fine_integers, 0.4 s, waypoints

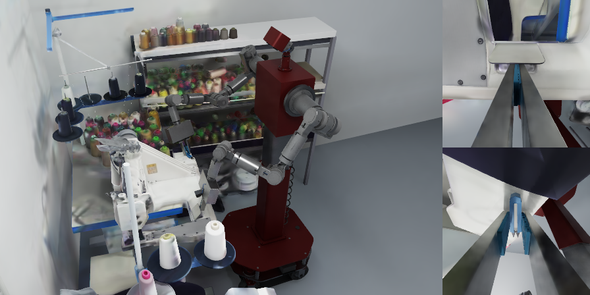R 450 -187 196, -15 41 -90, -94 -33 1, 15. L 505 246 185, 27 -3 -96, -8 -100 1, 0. Camera 891 1528 1433, -29 -77 -56, -94 35 0
45037,-18666,19555,-23172,16435,5364,1511,50464,24612,18498,30933,-1231,4279,0

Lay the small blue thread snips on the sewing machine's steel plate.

44764,-18810,20687,-22917,16714,5309,0,53800,24535,19101,30717,-1164,5785,0
